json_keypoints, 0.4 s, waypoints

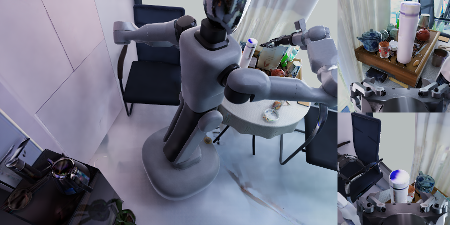R 506 129 331, -8 78 -62, 100 10 0, 90. L 306 310 179, 80 -25 -55, -28 -96 2, 101. Camera -483 -580 1111, 26 52 -81, 90 -44 0
{"right": {"points": [515.6, 35.1, 405.2, 451.7, 123.7, 331.2, 560.8, 134.4, 331.0]}, "left": {"points": [210.2, 339.6, 244.8, 289.6, 252.1, 180.8, 323.2, 368.3, 177.8]}}

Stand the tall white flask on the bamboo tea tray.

{"done": true}
